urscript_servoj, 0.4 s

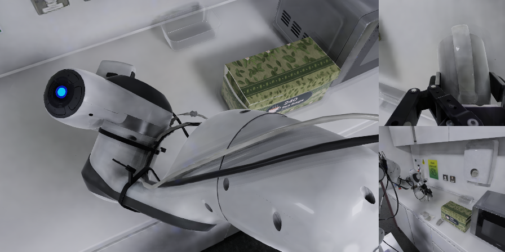R joints 31 10 -8 -115 -32 133 36, 607 175 105, 33 -32 -89, -6 93 -36, 66. Camera 178 233 785, 46 -20 -86, -40 -92 0
servoj([0.5355, 0.1774, -0.1374, -2.0152, -0.5506, 2.3146, 0.6266])
rq_move(65)

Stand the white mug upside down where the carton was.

servoj([0.5216, 0.1205, -0.2169, -2.1608, -0.7700, 2.5828, 1.0873])
rq_move(181)
